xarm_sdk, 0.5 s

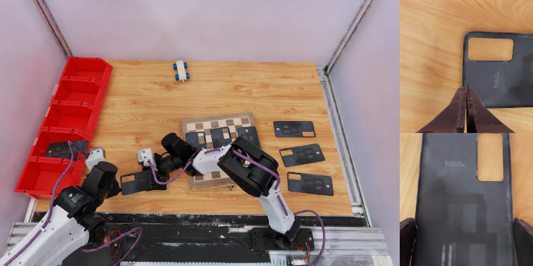R 197 161 19, -24 88 -42, 96 26 0, 76. L 162 256 63, 66 5 -75, 28 -94 19, 1. Camera -157 -26 992, 49 0 -87, 2 -100 1
right.set_servo_cartesian([196.7, 160.8, 18.7, -179.4, -65.2, 104.8])
right.set_gripper_position(699)
left.set_servo_cartesian([162.2, 256.3, 62.6, 165.8, -39.3, 25.7])
left.set_gripper_position(8)

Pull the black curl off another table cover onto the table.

right.set_servo_cartesian([190.8, 147.8, -7.6, -171.6, -61.3, 96.8])
right.set_gripper_position(634)
left.set_servo_cartesian([160.9, 259.3, 60.9, 166.4, -39.4, 26.3])
left.set_gripper_position(0)
